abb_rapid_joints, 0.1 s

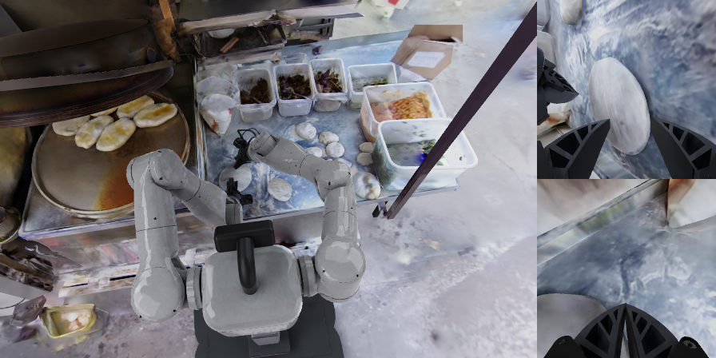R joints -15 -73 -11 -55 77 29 11, 604 35 30, 41 50 -76, 78 -63 0, 0. L joints -21 -87 63 -116 -94 26 51, 450 58 38, 73 -6 -68, -68 6 -73, 51. Camera -176 -39 1180, 50 -3 -87, -11 -99 -3
T_ROB_R: MoveAbsJ [-14.8,-73.1,-11.2,-55.5,77.2,29.4,10.7], vmax, fine, tool0;
T_ROB_R: g_MoveTo 0.0;
T_ROB_L: MoveAbsJ [-21.2,-87.1,62.6,-115.5,-93.9,26.2,51.0], vmax, fine, tool0;
T_ROB_L: g_MoveTo 50.8;

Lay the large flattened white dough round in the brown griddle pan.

T_ROB_R: MoveAbsJ [-15.9,-74.1,-11.7,-53.7,76.7,28.3,11.1], vmax, fine, tool0;
T_ROB_L: MoveAbsJ [-19.9,-87.6,62.9,-114.5,-93.7,26.0,51.4], vmax, fine, tool0;
T_ROB_L: g_MoveTo 50.0;
